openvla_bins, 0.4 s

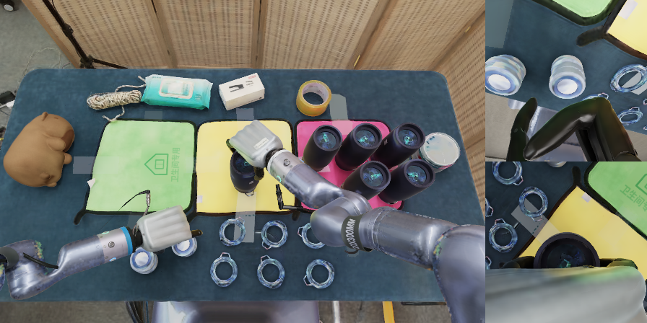R 9 3 738, -19 50 84, -64 -71 28, 75, tips -10 85 131, -20 146 143, -27 81 91, -40 84 74, -56 80 64. L -155 193 759, 16 64 75, 91 -39 15, 79, tips 21 79 134, 33 145 144, 34 79 85, 49 83 74, 61 81 59. Camera 865, 0 -35 -94

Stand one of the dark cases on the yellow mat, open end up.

128 128 128 128 128 128 132 128 128 128 128 128 128 128 128 128 128 128 128 128 128 128 128 128 128 128 128 128 193 128 128 128 128 128 128 128 128 128 128 128 128 128 128 128
